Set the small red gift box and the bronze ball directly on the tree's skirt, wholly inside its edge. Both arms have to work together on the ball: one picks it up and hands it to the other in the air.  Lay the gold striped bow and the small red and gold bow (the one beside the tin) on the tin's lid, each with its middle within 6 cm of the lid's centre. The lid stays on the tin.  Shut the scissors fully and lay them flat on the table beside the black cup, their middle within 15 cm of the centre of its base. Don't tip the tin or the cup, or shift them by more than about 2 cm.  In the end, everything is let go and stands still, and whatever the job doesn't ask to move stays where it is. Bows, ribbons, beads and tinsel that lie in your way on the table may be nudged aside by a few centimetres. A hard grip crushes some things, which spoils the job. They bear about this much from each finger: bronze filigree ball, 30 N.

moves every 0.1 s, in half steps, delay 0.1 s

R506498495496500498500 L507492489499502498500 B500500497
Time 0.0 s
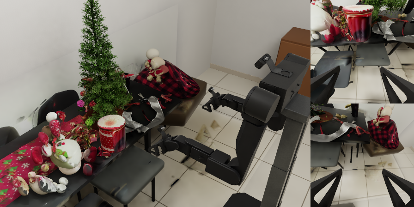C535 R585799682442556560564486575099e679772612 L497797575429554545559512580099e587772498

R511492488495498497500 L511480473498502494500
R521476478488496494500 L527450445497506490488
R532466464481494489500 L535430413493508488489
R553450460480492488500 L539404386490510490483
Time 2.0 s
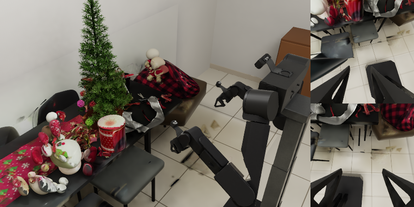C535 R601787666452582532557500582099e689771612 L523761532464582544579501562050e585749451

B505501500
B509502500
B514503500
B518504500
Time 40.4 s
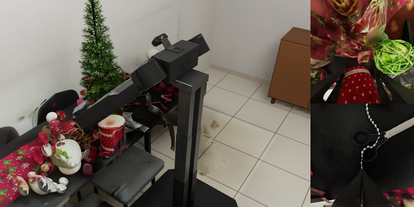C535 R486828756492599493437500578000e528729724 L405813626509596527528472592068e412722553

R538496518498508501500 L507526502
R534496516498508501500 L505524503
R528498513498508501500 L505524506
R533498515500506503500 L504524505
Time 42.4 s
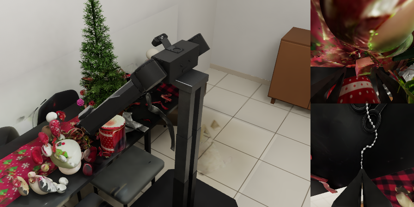C535 R499827763490599494446500584000e542730727 L408825629510595528526470592068e416731558

hold
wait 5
R507500489500504500500 L500502500500500500495
R512500477500508500500 L500502500500500500495
R522502464500508503500 L500502500500500500490
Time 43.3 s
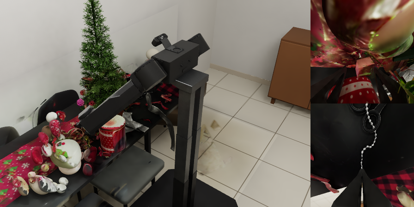C535 R500827762491599494448501586000e545731726 L408825629510596528526471592065e416731558

R524502460500510503500 L501504502500500500490
R515496457501510504500 L501504502500500500490
R506492454501510504500 L503504500500500500490
R498490453501518504500 L503504500500500500490
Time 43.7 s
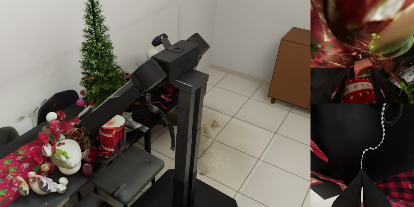C535 R506828753491599493457502590000e561739722 L407825629510596528526471592049e416731558

R492490455501526504500 L503504500500500500490
R482490453502526506500 L503504500500500500490
R476490448502526506500 L502504499499500498490
R463490435498524507500 L502504499499500498490
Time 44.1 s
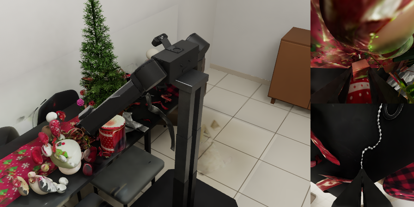C535 R508826747492600498477500597000e571747713 L407826630510596528526471592038e416731559

R462490433498524507500 L502502499500500500495
R467490450499522506500 L502502499500500500495
R475492456499516506500 L502502499500500500495
R480494472499508506500 L502502499500500500505
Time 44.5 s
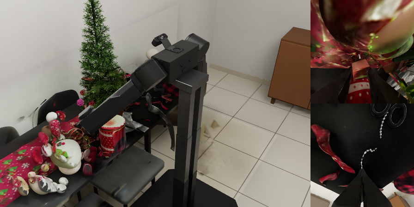C535 R504825738490600500495500600000e575754705 L407826630510596528526471592038e416731559

R486496483 L502502499
R491498492
R491498492
R491498492
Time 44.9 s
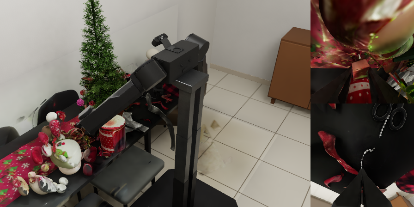C535 R503824736489599500497500600000e575756702 L407826630510596528526471592038e416731559

R491498492
R494500492
R497502493
R499502496
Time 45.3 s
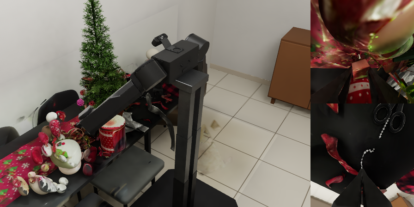C535 R502824735488599500497500600000e575756702 L407826630510596528526470592038e416731559

hold
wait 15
R499502496500504500500 L502494496
R498504488500510500500 L499486493
R495506481500510500500 L498476491
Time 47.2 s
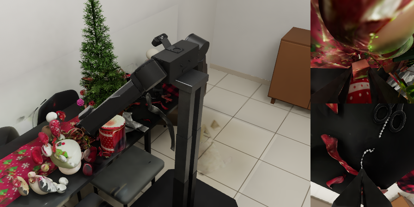C535 R502824735488599500500500600000e575757701 L408826630510596528526471592038e416731558

R495504481500510500500 L497466493
R495500491500506500509 L487456490
R499498498501500502509 L482450494
R501498504501500502513 L480444501
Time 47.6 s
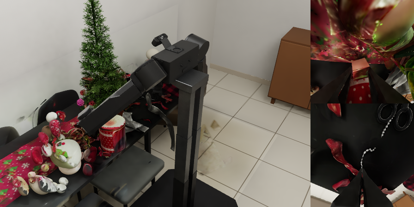C535 R501825731488599500506501600004e575759698 L409823626510596526527472592038e416729556

R503498503502500499507 L473438509
R507484505503504500500 L469432509505502503500
R511470504501508504500 L468430505504502505500
R521440501501516507500e546492494 L473424501502502509500
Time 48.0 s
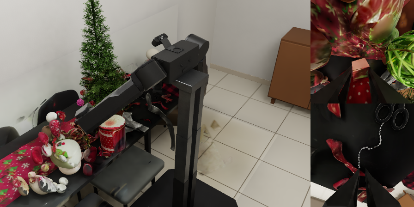C535 R502823731487599500508501600013e577759697 L407815625511596525528473592038e414725553

R534416501503522507500e561488489 L479422496499504508500
R546418474512522511510 L490414500496508511500
R550434444514528514510 L492412499491510515500
R557454392513528516517 L498398504492516522500
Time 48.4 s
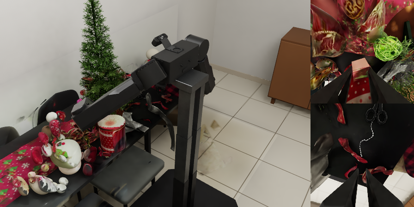C535 R509810728482598505528500596020e589759689 L404803622506598519530480593038e411717550

R551458366511530520512e591504365 L494388505493520529500
R549458353510532522518e586494349 L499380498492524532500
R552458361512530518513 L500382490490524536500
R538480349508532522510 L512394454505534532500
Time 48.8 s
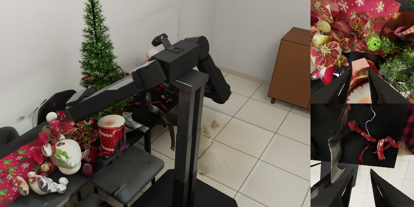C535 R523804704475595521552495585042e606758660 L402784621486599510543497590038e408706548

R534500352508536522505 L519404425521546529500
R526526358504532517500 L517422388519536526500
R516538365501526514500 L519438394516530520500
R508534406498516510500 L521454437513522513500
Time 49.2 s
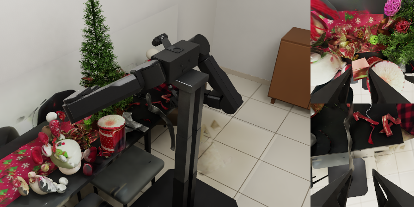C535 R531804678469587538573496568049e612751622 L403768607470592527567500574038e412691530

R510536430493510501500 L514470457506510508500
R502524467e504496499 L511484488504508505500
R499518480e507502515 L511492494
R493514485497492500500 L505494496
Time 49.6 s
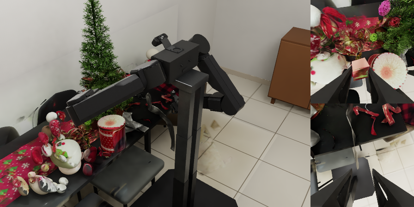C535 R532806668469586541579499561049e611746610 L405763600468589534573501568038e419685518

R499514493499494498500 L505494496
R501514492497494497500 L502492496
R501516492 L503492497
R499510496 L500494497
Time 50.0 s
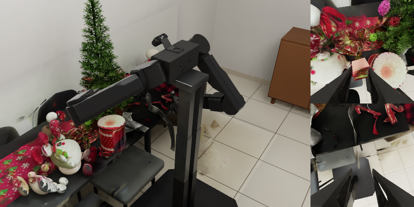C535 R532807668469586540578500562049e612746611 L405763600468589534573501568038e419685518

R497506497 L500496500
R496502498
hold
hold
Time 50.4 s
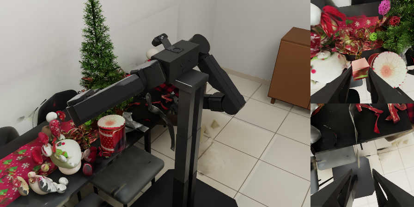C535 R532808667469587539578500563049e612747612 L406763599468589533573501568038e419685518

hold
R490514500500502500500
R482526500
R468540498501504502494
R460548502503506500494e465540523
R463548499498504501493e471540531
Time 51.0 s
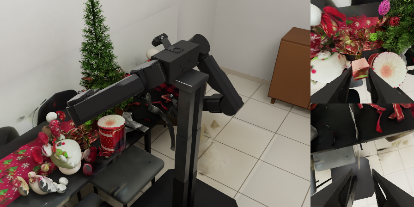C535 R530814667470587540578498562045e609750614 L406763599468589534573501568038e419684517

R467542504
R487538519
R486540521
R486534524e485526538
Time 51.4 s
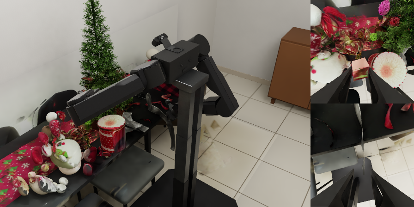C535 R524822667469587539578500562040e605755618 L406763599468589534573501568038e419684517

R492530525e489522540
R494516515502498499494
R493506503500502500494
R491498502501502502488
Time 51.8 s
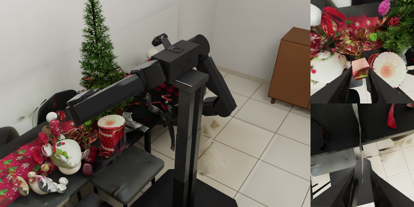C535 R523827670470587539578499562035e603758623 L406763599468589534573501568037e419684517

R491498502501502502488
R491498502501502502488
R491498502500500503488
R493498503500500500489
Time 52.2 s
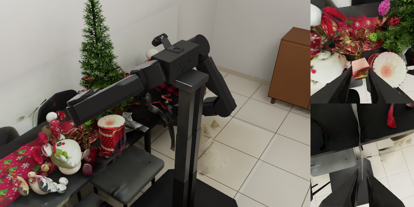C535 R523827670470587540579499562016e603758623 L406763599468589534573501568037e419684517

R497498503500500500492
R496498501501500502495
hold
hold
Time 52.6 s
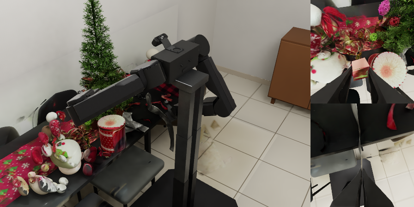C535 R522827671470587540579499562002e603759624 L406763599468589534573501568037e419684517

hold
hold
R502500499500500500504
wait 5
R500498500497500505500
R500496500493500511500
R504490502484498521500
R511484507478498530500
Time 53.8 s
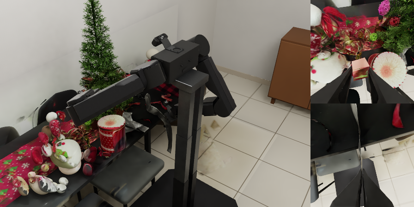C535 R519827668462587533578510562002e604758625 L406763599468589534573501568037e419684517

R527476524478498536500
R522474521471498544500
R523476525474498544500
R525486521470498542500
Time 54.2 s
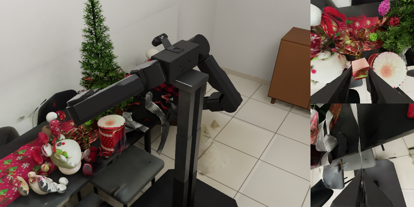C535 R517821667433573512565550557002e614753632 L406763599468589534573501568037e419684517

R529502517466498538500
R529508520466498538500
R520510525466498541500
R510512531467498542500
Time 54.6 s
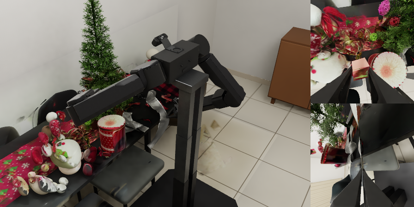C535 R518815666410543494537584539002e618751643 L406763599468589534573501568037e419684517

R503516529467496542500
R501522517463494540500
R501528517465494536500
R498528517469494535500
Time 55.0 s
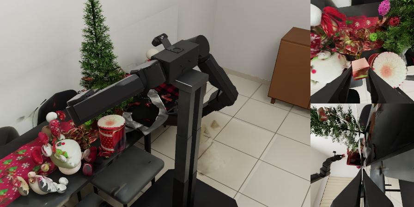C535 R516811671401502486499599514002e610757656 L406763599468589534573501568037e419684517

R496530514478498523500
R492532509486498511500
R490520519491512505500
R475524517499518496500
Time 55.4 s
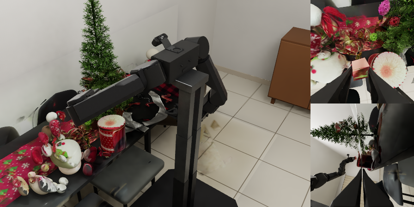C535 R516813674403481487481598500002e597764664 L405763599468589534573501568037e419684517

R473516527498526501500e472522456
R475516533501526502500e466522458
R477516539500526500500
R484512534500520500500
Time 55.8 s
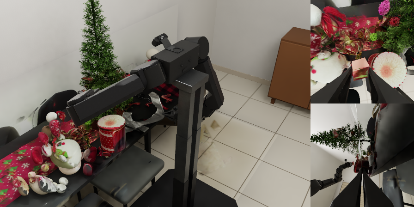C535 R511817677402481500481598501002e593767659 L405763599468589534573501568037e419684517

R493508523502510499500
R497504515
R499502511e492504491
R499500511e492504491
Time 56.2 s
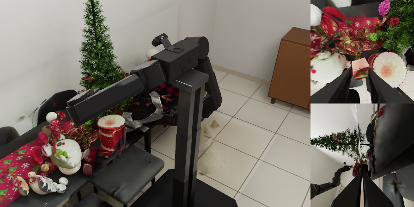C535 R510818679402482505482598503002e591768658 L405763599468589534573501568037e419684517

R497500513500506503500
R498500504
R497502503
hold
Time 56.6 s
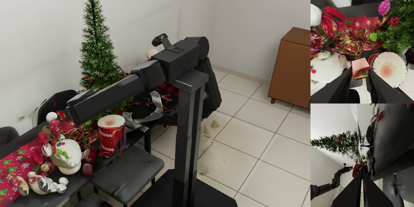C535 R510818681402481507481598503002e590769657 L405763599468589534573501568037e419684517

hold
hold
hold
hold
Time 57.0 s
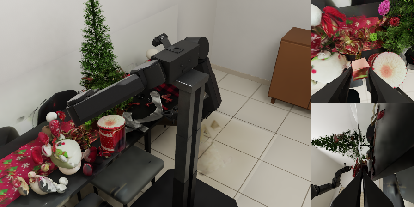C535 R509818680402481507481598503002e589769657 L405763599468589534573501568037e419684517

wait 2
R500510500500498500500
R500520500500496500500
R496528498500492497500
R495530491497490497500e465512498
